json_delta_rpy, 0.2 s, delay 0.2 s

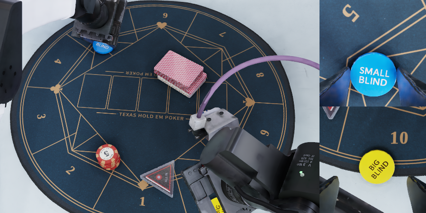R 144 -76 67, 45 32 -83, 56 -83 -2, 73. L 534 168 19, 55 -14 -82, -25 -97 -1, 49. Camera -127 16 731, 56 2 -83, 4 -100 0

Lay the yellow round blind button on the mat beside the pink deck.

{"right": {"position": {"x": -0.8, "y": -0.3, "z": -0.5}}, "left": {"grip": 0.09}}
